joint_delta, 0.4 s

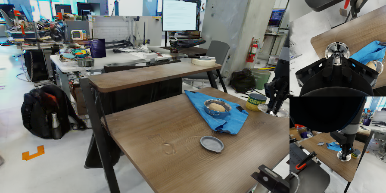R joints -220 -57 113 -145 -90 159, 508 -246 73, -1 0 -100, 31 95 0, 16. Camera 275 434 340, 77 -47 -43, -50 -86 4

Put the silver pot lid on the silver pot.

R499495499503501499484
